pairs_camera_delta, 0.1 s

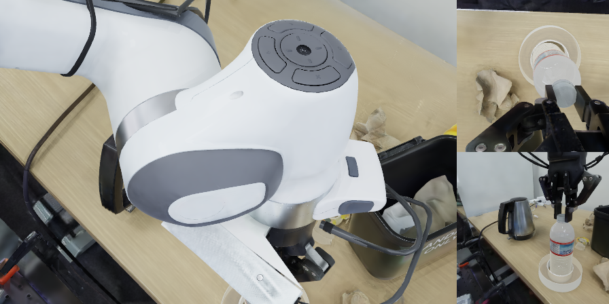R 52 130 640, 0 58 81, -73 -55 40, 27. Camera 792, 0 -58 -82

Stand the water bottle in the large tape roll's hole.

position x=-2 y=+0 z=+2 rotation rx=+0.2 ry=-0.4 rz=-0.1 grip=-27
